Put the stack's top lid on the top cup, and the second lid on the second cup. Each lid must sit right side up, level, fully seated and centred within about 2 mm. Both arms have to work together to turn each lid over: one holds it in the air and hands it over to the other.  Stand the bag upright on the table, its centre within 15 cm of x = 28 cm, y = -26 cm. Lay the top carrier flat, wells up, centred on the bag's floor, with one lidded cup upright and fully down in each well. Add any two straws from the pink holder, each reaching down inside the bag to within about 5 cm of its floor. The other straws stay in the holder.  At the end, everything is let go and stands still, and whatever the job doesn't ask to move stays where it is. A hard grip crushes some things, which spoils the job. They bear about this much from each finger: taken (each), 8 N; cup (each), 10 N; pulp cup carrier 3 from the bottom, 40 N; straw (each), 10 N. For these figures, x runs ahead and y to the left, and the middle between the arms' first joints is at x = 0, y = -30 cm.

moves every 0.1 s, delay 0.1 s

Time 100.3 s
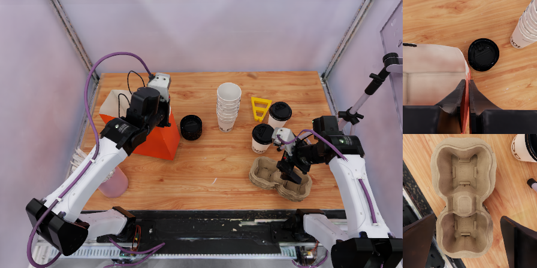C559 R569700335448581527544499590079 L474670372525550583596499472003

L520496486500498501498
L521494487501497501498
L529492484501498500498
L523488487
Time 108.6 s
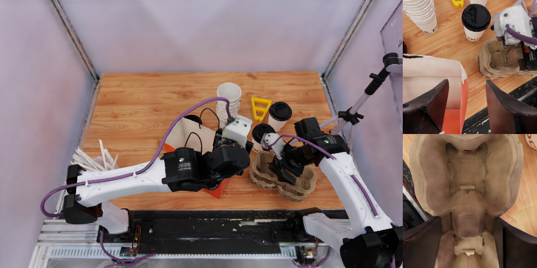C559 R568706333460590520544500590059 L526663332548546575586494449045

R500489500 L497507499499500508500
R500491501 L497509499499500508500
R500493501 L498507499499500507500
R500494501 L499505500499500507500
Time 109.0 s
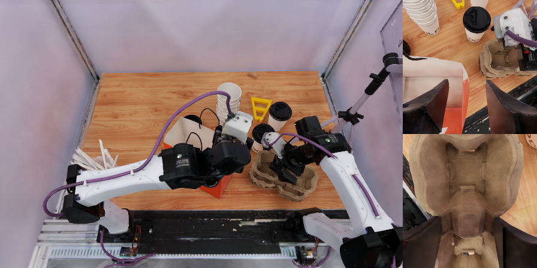C559 R568705332460590519544500590059 L525659332547547575586495449045

R500493502 L500504499499500506500
R500493502 L500505499499500507500
R500494502 L499509499499500507500
R500496501 L499512499499500507500
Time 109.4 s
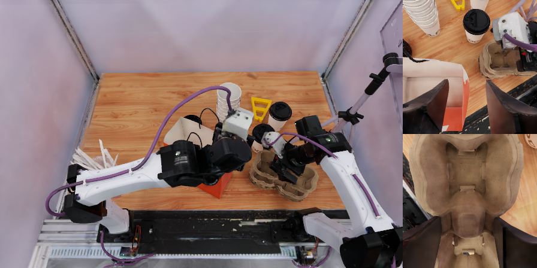C559 R568704333460590520544500590059 L525656332547547575586495449045

R500498500 L499515499499500506500
L500514499499500506500
L501514499499500506500
L501513500499500505500
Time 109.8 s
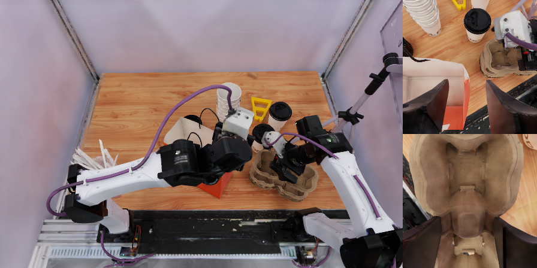C559 R568704333460589520544499590059 L525657332546548575586496449045

L501510500500500504500
L500504499
hold
hold
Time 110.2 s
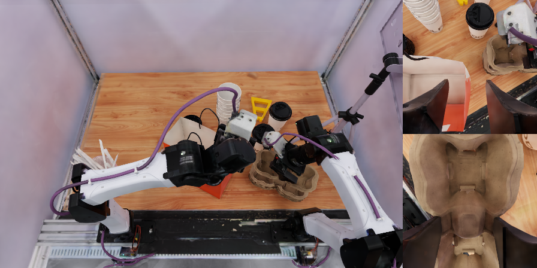C559 R568703333460589521544499590059 L525659332545550574586499449045

R497493497501500501490 L495494501500498500500
R494486495 L492487502
R487469488502502503504 L482468503499495498500
R481456481502503505500 L476450503499493496500
R477446475501504506490 L461446505498490495500
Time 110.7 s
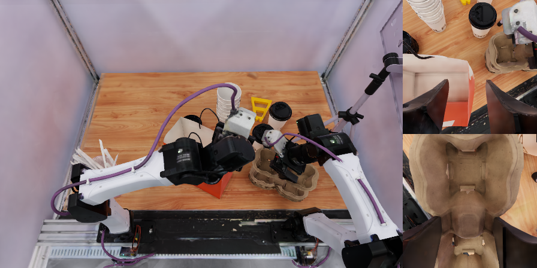C559 R566697332458588524543496590059 L523655332544550575586500450045

R477443471499506506490 L447453507497487498500
R479451474497508505504 L440476508496487502500
R482461479495509503500 L440490508496488504500
R485469484495510502500 L443501506496489505500
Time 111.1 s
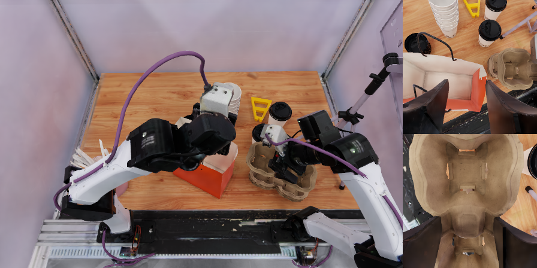C559 R556675324449581529541494591059 L509638334538549579591494460045

R491482492495510500490 L457499503497492503500
R487482498496510500490 L457498503498493501500
R483480503497510501504 L455499504498492500500
R475472505499509502500 L450500506497491500500
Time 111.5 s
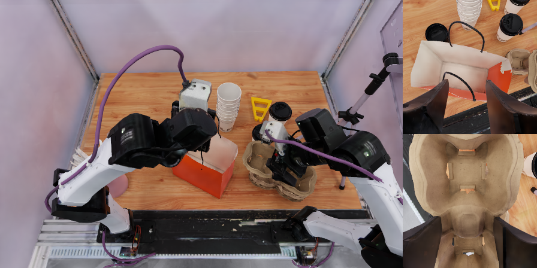C559 R551667320447580528544497590059 L497638336530552580594497467045

R482480506500509502500 L461499503498493499500
R481484510500509502490 L462500501497494500500
R480484513501510502490 L463504501496495501500
R472477516502509503504 L456506504496493502500
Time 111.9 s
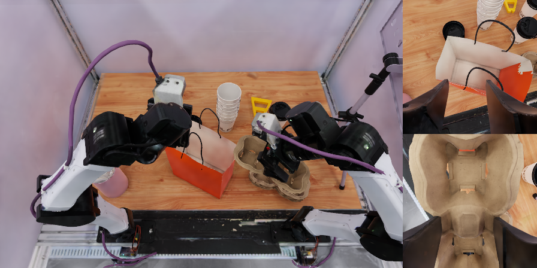C559 R544659321446578530547499588059 L484637338523552582597497475045

R477484515501507502500 L466506501496496501500
R484490513501508501500 L466504498496497500500
R490494511501507501490 L466504499496498500500
R488492509502506501490 L459506501495496502500
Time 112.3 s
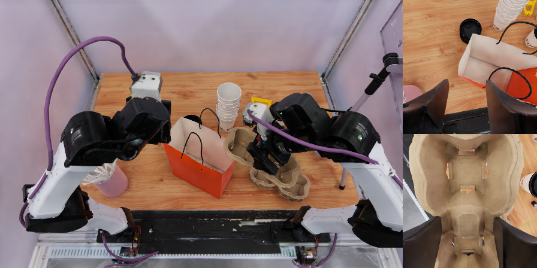C559 R538654323445577532550500587059 L472637339516553583599496484045

R490494509502505501504 L470506499496498502500
R493498508501504500500 L471504498496500501500
R496501508501504499500 L471506499495500502500
R497501508501504499490 L463506502495498502500
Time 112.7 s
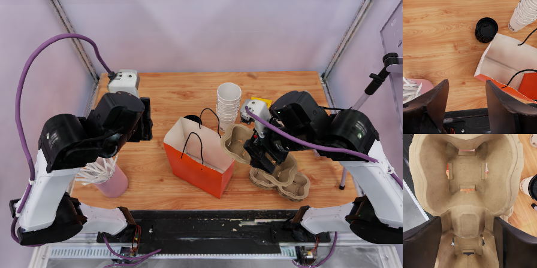C559 R536653323444576532550500586059 L459637341508555583600497492045

R497501508501504499490 L476504500496501501500
R497502507501504499504 L478504499497503500500
R497501506501503500500 L478503502497503500500
R498500505 L469503506497500500500
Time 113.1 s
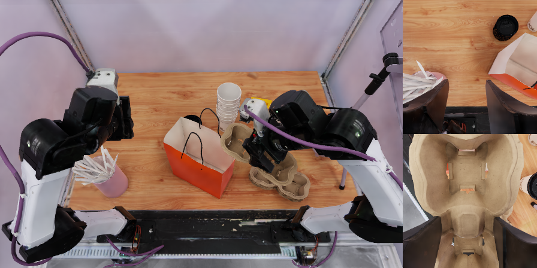C559 R536653325446577534553500585059 L446638341500559581600499500045

R498499504501501501490 L482500505499503499500
R497500503 L485501505499506499500
R497500503501500501504 L485503507499507499500
R497500502 L473504509498502499500
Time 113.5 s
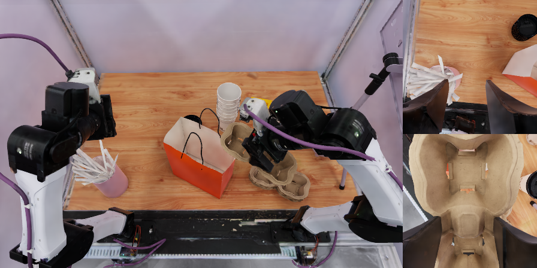C559 R536653325446576535553499584059 L434639341492562578600501509045

R498501501 L484502509500505498500
R499501500500500500490 L492505510500508498540
R500502500 L495509511499508498540
R500502499499500499504 L492511512498506498529
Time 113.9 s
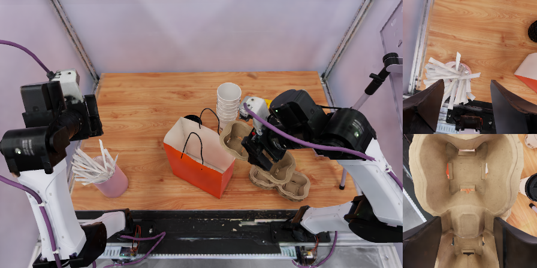C559 R535653326445576536554499584059 L425642342488566574599502515083

R501502499 L491508511499504498500
L495506512501505498500
R501501499500500499490 L497505511501505498500
L499504511502504498500
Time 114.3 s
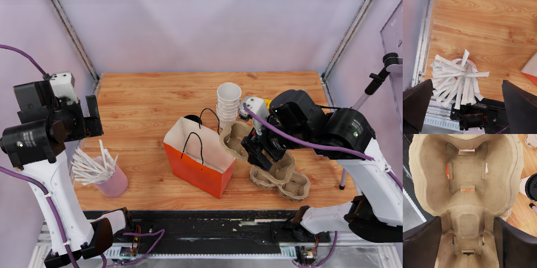C559 R535653326445576535554499584059 L420646342486569571599502517085

R501501499500500499504 L499502510503504498500
L500503510502503498500
L499503510502503498500
R501501499499500500490 L499502510502503498500
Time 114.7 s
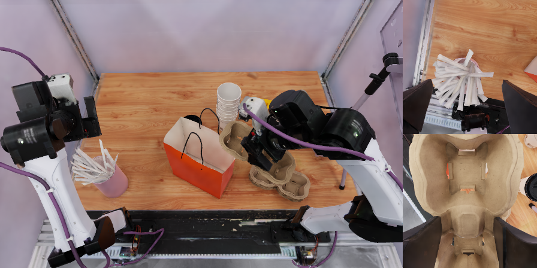C559 R535653326445576536554499584059 L418648342485570569598503518085

L500502510503503498500
R501501499499500500504 L502500510503504498500
L504499509504504498500
L505497509504504498500
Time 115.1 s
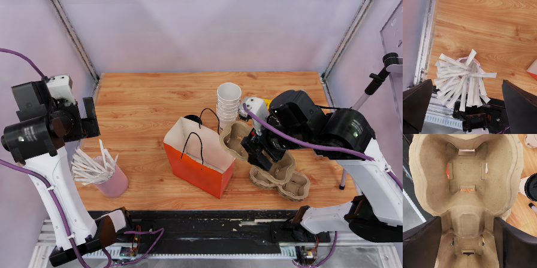C559 R535653326445576536554499584059 L417649343485571568598503519085

R501501499499500500490 L505497508504504498500
L505497508504504497500
R500500499500500500504 L505497507503503498500
L503498505502502498500
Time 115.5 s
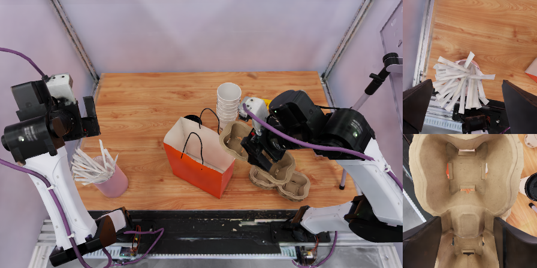C559 R535653326446576536554499584059 L417648344487570570599501517085

L503498503
R501500500500500500490 L502499501
L501500501
R501500500500500500504
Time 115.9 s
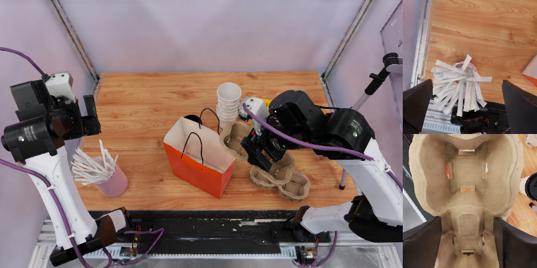C559 R535653326446576536554499584059 L418648345489569571599500516085

hold
hold
R500500500500499500490
hold
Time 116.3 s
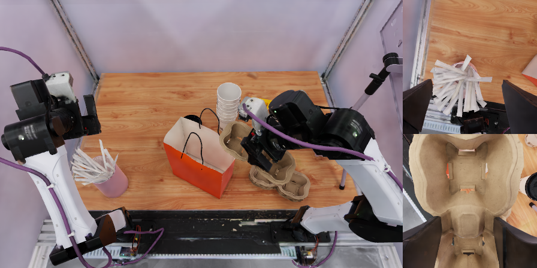C559 R535653326446576535554499584059 L418648345489570571599500516085

R500500499500499500504
R494499503
R489499508501498501500
R477498517502498503490
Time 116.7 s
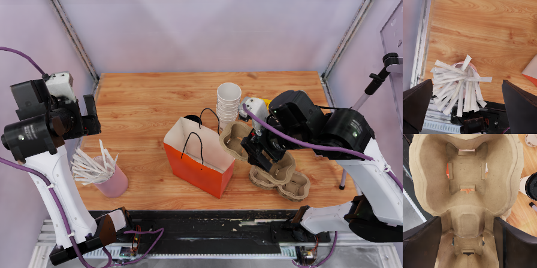C559 R535653326446577535554499584059 L418648345489570571599500516085

R466496525503497504490
R464492527504497506504
R458489530506497507500
R457485530507498508500
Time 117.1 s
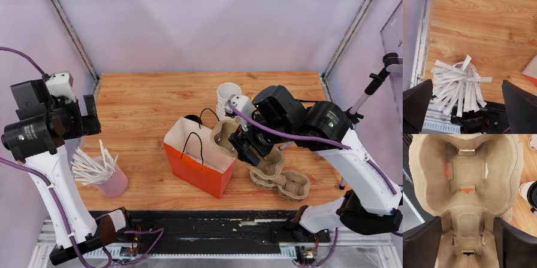C559 R528656330447578532553500585059 L418648345489570571599500516085

R460483527507498508490
R458485528506499508490
R456487528505499507504
R460487524505499506500
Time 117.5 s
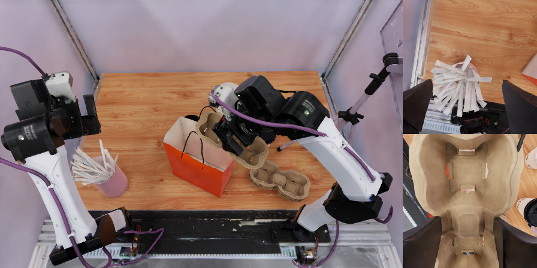C559 R518656338445576534552500585059 L418648345489569571599500516085

R458490522505499505490
R458494519504499504490
R465501510502500502504
R473511502500501499500
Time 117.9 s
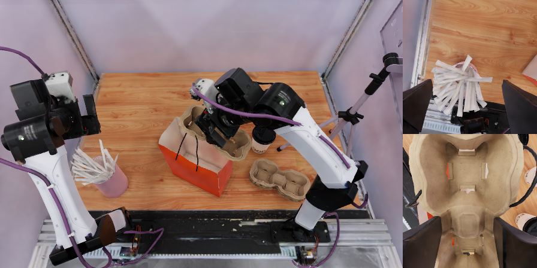C559 R506656344443575533550500587059 L417648345488569571599500516085

R483519497498501495500
R488523497498502494490
R490521499497502495490
R491527499495502494504
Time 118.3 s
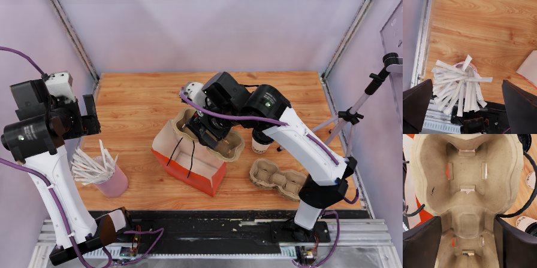C559 R504660344447578534551497586059 L417648345488569571599500516085

R490528497493501493500
R490531496492500493490
R487529497492500493490
R489525495492499494490
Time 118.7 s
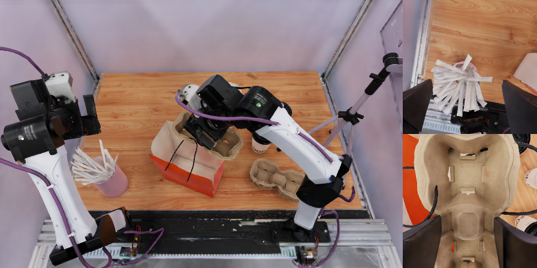C559 R502663346450579535552495585059 L417648345488570571599500516085

R488525494491499494504
R488523494492499494500
R487524494492498494490
R486525495492498494490
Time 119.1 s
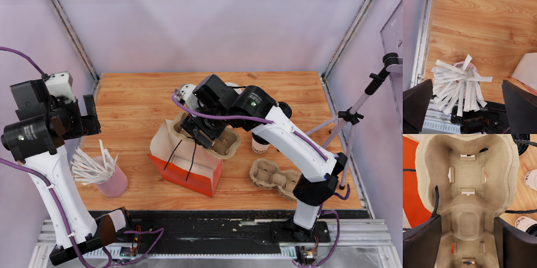C559 R500664347450579535553495585059 L417648345488570571599500516085

R487525494492498494490
R489525493492498494504
R491525492492498494500
R491525491492498494500
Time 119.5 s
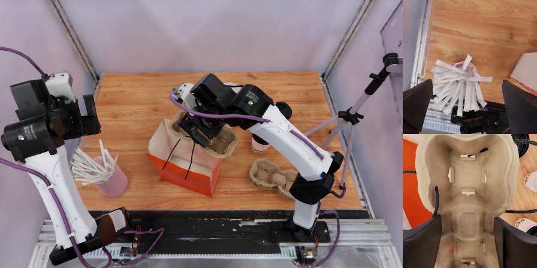C559 R499664348450579535553496585059 L417648345488570571599500516085

R491525491492498494490
R491525491492498494490
R491525491492498494504
R491525491492498494500
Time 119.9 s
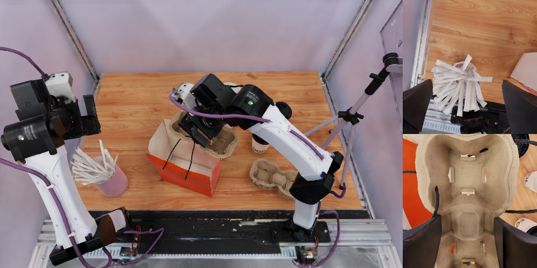C559 R499664348450579535553496585059 L417648345488570571599500516085

R491525491492498494490
R491525491492498494490
R491525491492498494504
R491525491492498494500
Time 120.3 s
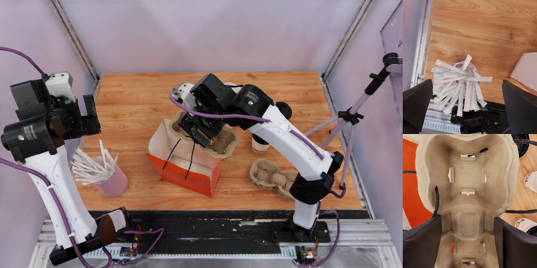C559 R499664348450579535553496585059 L417648345488570571599500516085

R491525491492498494500
R491525491492498494490
R500500500500500500490
R500500500500500500504
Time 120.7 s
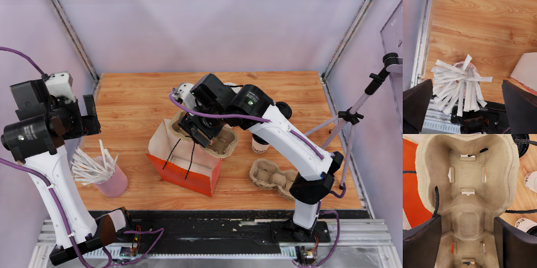C559 R499664348450579535553496585059 L417648345488570571599500516085

hold
R499501499500500500490
R500498499499499501490
R500495499499499502504
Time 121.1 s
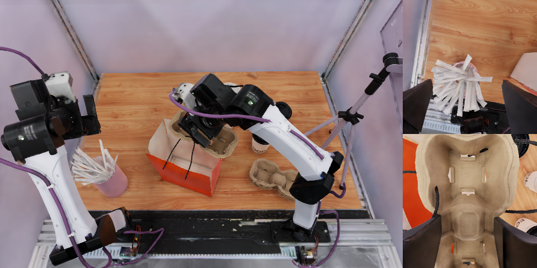C559 R499664348450579535553496585059 L417648345488570571599500516085

R501489500499498503500
R500483499499497505500
R501479500500497506490
R503479502501498505490
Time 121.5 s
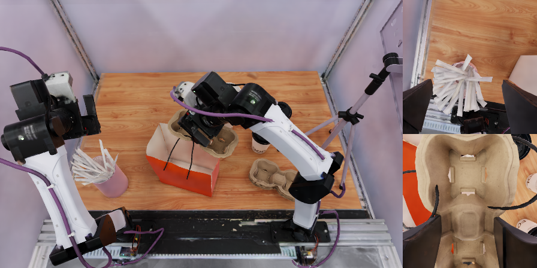C559 R499660347447578534552498585059 L417648345488570571599500516085

R504480503502498505504
R504480504502498505500
R503483505503498504500
R503483505503499504490
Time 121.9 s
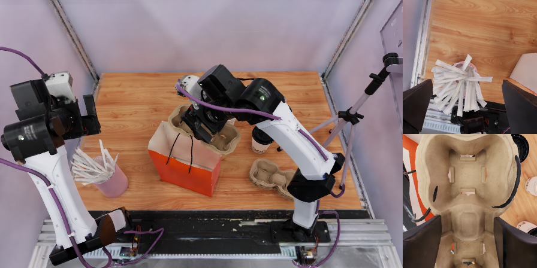C559 R501655347443575534552500586059 L417648345488570571599500516085

R501489504503499502490
R500493503502499502504
R500495504
R499495504502499501490
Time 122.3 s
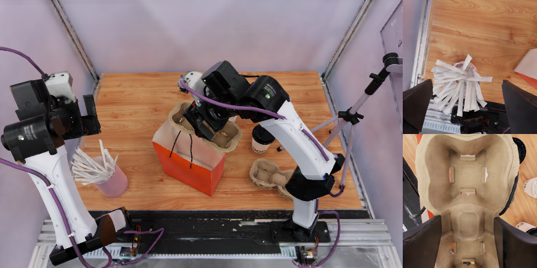C559 R501654347442574534551500586059 L417648345488570571599500516085

R499495504
R499495504502499501504
R500496504
R500496502501500501490
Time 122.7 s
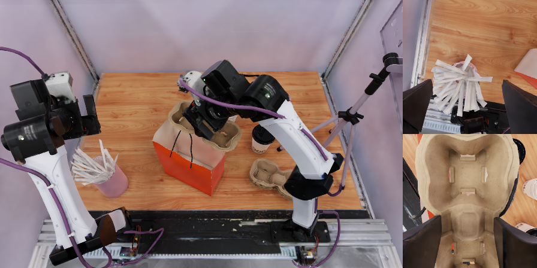C559 R501654348442574534551500586059 L417648345488570571599500516085

R500496501
R499497500501500501504
hold
hold
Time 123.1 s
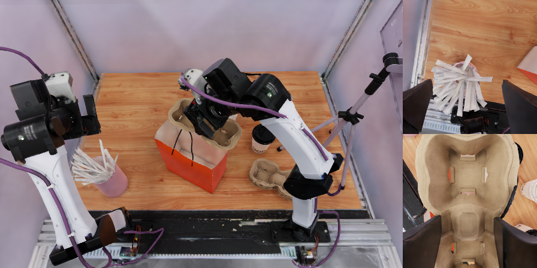C559 R501652348441573535551499586059 L417648345488570571599500516085

R500501500500500500490
hold
R499502500498500501504
R499502499496500502500
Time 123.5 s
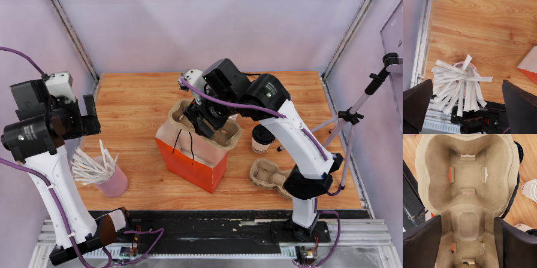C559 R501653348442574535551499586059 L417648345488570571599500516085

R498502499492501505490
R498504498487502507490
R499505501487502507504
R499504503488501507500
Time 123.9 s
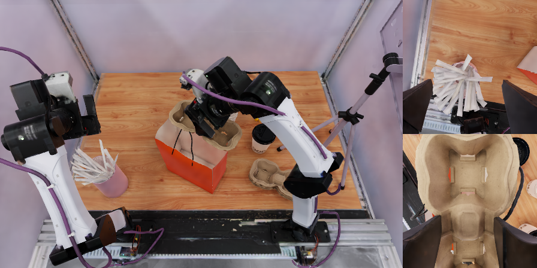C559 R502655349440575529551508585059 L417648345488570571599500516085

R500503507492501506500
R500503510495500505490
R499503508497500503490
R498502508500499501504
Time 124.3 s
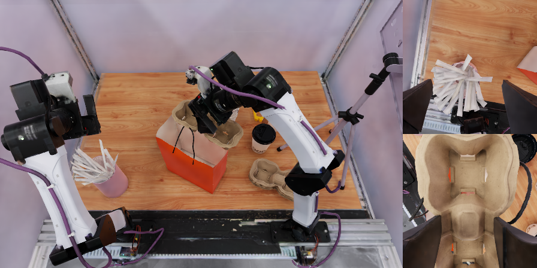C559 R503656352438575525553515584059 L417648345488570571599500516085

R497503507502499499500
R497503507503499499500
R496505507505499496490
R496508507507500494490
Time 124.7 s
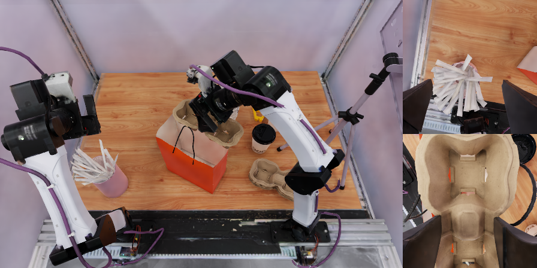C559 R503657353438575525552514584059 L417648345488570571599500516085

R496511506508500491504
R496511506508501491500
R496510505508501491500
R498509506506501493490
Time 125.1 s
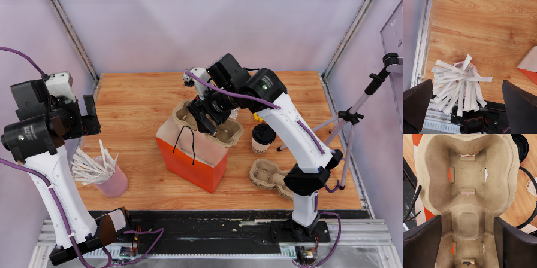C559 R503658353443576530552505585059 L417648345488570571599500516085

R498508506504501495490
R498506506503501497504
R497505505502501498500
R497504504502501498490
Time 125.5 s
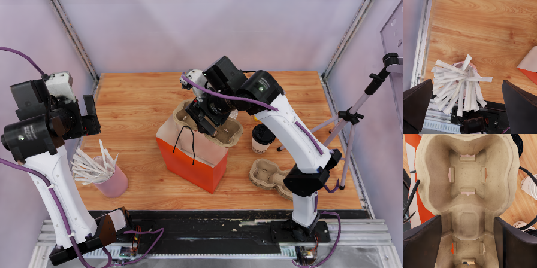C559 R503660354445577532552502585059 L417648345488570571599500516085

R497502503
R497502502501500499504
R498502502
R499501502
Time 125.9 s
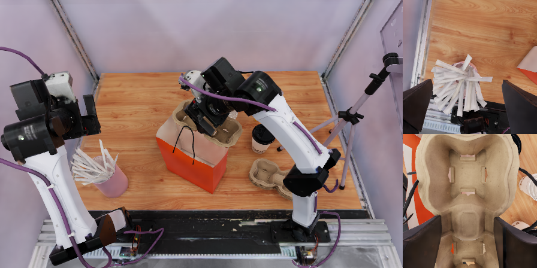C559 R502661354447578533553500585059 L417648345488570571599500516085

R499499501501500500490
hold
R500499500500500500504
hold
